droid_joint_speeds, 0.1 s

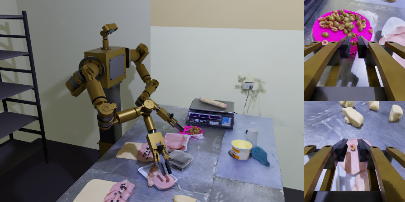R joints -49 44 43 -96 7 100 88, 597 -579 69, 53 -55 -64, -71 -70 1, 23. L joints 42 104 6 -56 1 85 -113, 530 34 26, 80 1 -60, 9 -99 10, 14. Camera 932 -1743 914, -32 88 -34, 94 34 0

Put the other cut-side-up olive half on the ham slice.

[0.00, 0.00, 0.00, 0.00, 0.00, 0.00, 0.00, 0.75, 0.02, -0.02, 0.01, -0.01, 0.01, 0.00, -0.03, 0.87]
